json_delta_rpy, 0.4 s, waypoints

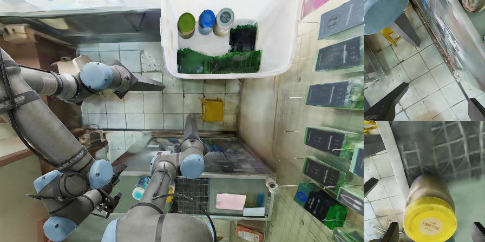R -347 -465 455, -12 20 -97, -85 -52 0, 87. L -269 -80 625, 10 -13 -99, -96 -26 -6, 87. Camera 242 -41 1257, -18 -10 -98, 70 -71 -6

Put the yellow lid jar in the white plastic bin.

{"right": {"position": {"x": 0.0, "y": 0.1, "z": 0.0}, "rotation": {"roll": -0.2, "pitch": -0.1, "yaw": -0.2}}, "left": {"position": {"x": -36.3, "y": 4.6, "z": -19.8}, "rotation": {"roll": -0.1, "pitch": -0.2, "yaw": -0.1}}}
